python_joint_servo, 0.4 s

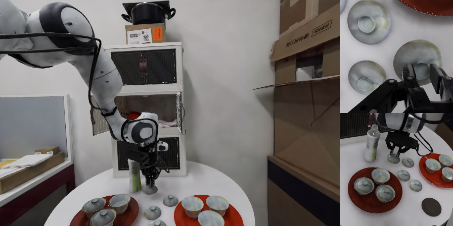R joints 8 39 -11 -109 14 146 6, 616 -27 78, -2 1 -100, 32 95 0, 26. Camera 25 -382 459, 92 37 -6, 37 -93 -4
arm.servo_j([0.142, 0.680, -0.198, -1.910, 0.245, 2.540, 0.112])
arm.gripper.move(0.026)

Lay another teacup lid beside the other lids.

arm.servo_j([0.123, 0.791, -0.175, -1.843, 0.262, 2.600, 0.096])
arm.gripper.move(0.045)
